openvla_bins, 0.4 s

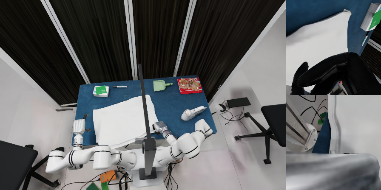R 97 299 1353, -55 60 59, -35 -80 49, 7, tips -18 98 106, -36 110 135, -42 82 97, -58 80 89, -63 82 58. L -410 207 1242, 41 -12 90, -14 -99 -7, 97, tips 11 68 142, 22 151 146, 29 81 92, 42 77 76, 60 72 74. Camera 1334, -2 -51 -86

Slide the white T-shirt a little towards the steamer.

127 132 126 127 127 129 0 128 128 128 128 128 128 128 128 128 128 128 128 128 128 128 128 128 128 128 128 128 255 128 128 128 128 128 128 128 128 128 128 128 128 128 128 128
